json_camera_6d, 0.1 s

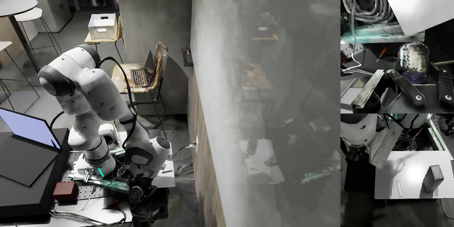R -165 390 1044, -40 78 48, 87 49 -9, 63. Camera 1103, 0 -73 -69
{"arm": {"position": [-0.165, 0.390, 1.044], "rotation": [0.302, -0.379, 0.875, 0.867, 0.491, -0.087], "gripper": 0.063}}

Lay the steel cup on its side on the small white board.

{"arm": {"position": [-0.141, 0.348, 1.055], "rotation": [0.261, -0.663, 0.702, 0.858, 0.492, 0.146], "gripper": 0.022}}
